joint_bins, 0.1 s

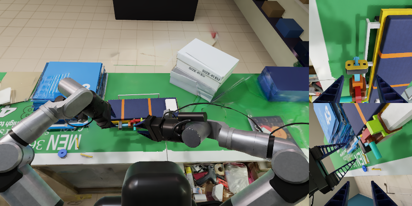R joints 27 -143 -52 -128 -158 8 -25, 370 30 218, 41 73 -55, -38 -41 -83, 34. L joints -117 74 -87 -86 -55 -78 136, 435 144 171, 13 -28 -95, 99 9 11, 50. Camera -5 -1 922, 59 -6 -81, -4 -100 4

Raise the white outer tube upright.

118 120 147 123 120 112 139 136 133 150 128 104 122 146 127 119
